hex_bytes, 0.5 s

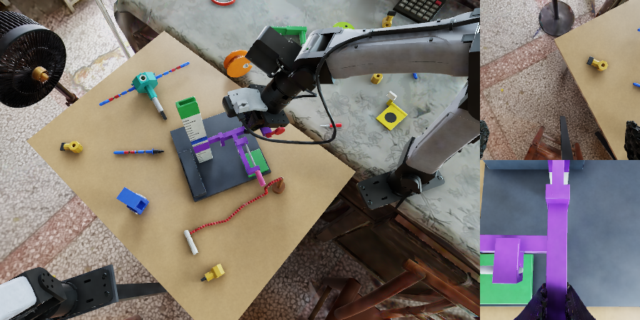R 5 613 323, -52 83 -21, -36 1 93, 12. L -520 401 198, -15 89 43, 94 -1 33, 94. Camera 709, -2 93 37, 100 2 0

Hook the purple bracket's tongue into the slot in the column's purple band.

8727FE858800800800F0F800800800800800800000
